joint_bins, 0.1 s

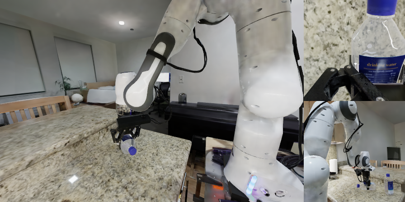R joints -14 11 23 -142 -7 157 49, 486 82 52, 6 3 -100, 56 82 6, 58. Camera 167 445 387, 42 -87 -24, -90 -43 -2

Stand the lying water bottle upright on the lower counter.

125 127 128 132 145 114 117 54
